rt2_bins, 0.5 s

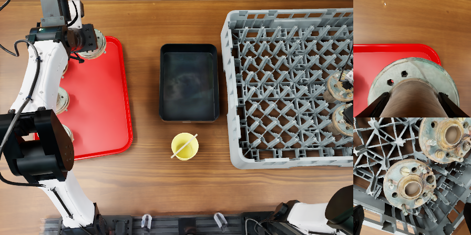R 277 -445 208, 22 -11 -97, 57 -80 22, 95. L 525 276 156, 55 -6 -83, 8 -99 12, 46. Camera 42 30 909, 30 -1 -95, -3 -100 0

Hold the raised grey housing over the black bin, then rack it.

0 135 183 136 185 104 90 0 102 81 150 57 126 120 255
